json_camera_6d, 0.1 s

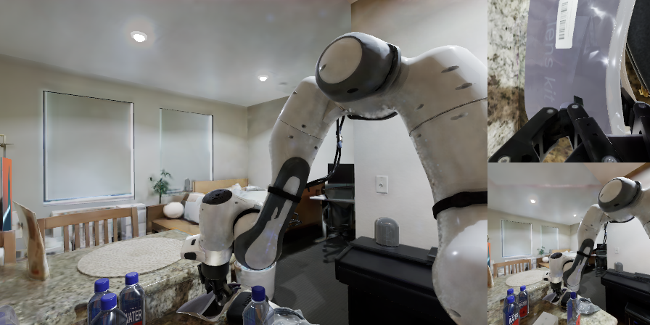R -84 396 686, -7 93 37, 69 31 -66, 38. Camera 458, -1 -100 1
{"arm": {"position": [-0.084, 0.396, 0.686], "rotation": [0.723, -0.212, 0.658, 0.688, 0.311, -0.655], "gripper": 0.038}}

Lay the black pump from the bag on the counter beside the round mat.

{"arm": {"position": [-0.063, 0.350, 0.664], "rotation": [0.736, -0.278, 0.618, 0.677, 0.268, -0.686], "gripper": 0.000}}
